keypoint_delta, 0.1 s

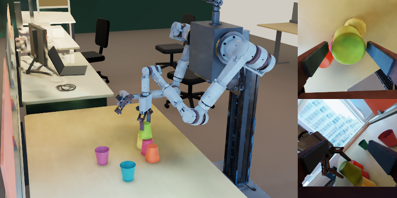R -134 729 1855, 11 -6 -99, -67 73 -12, 76. L -20 814 1781, -1 100 1, 42 -1 91, 74. Camera 954, 0 34 94, 100 0 0

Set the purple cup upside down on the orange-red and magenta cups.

R500500500503497501497503499 L499494500502500503498500495
